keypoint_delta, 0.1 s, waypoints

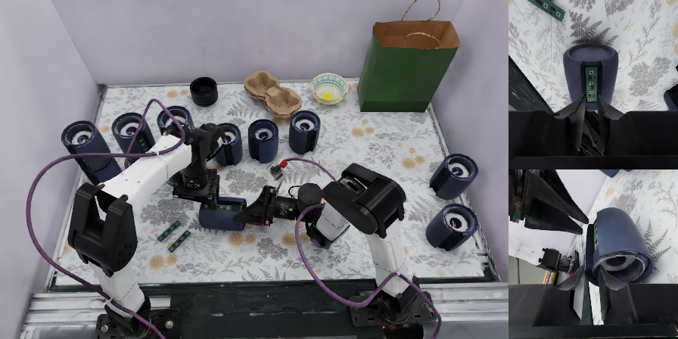R -61 869 416, -98 3 19, 12 86 49, 17. L -130 839 444, -8 100 -1, 12 3 99, 18. Camera 952, -2 84 54, 100 3 0

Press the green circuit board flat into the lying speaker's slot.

R500498500503512510498482493 L497478493505497518504502509
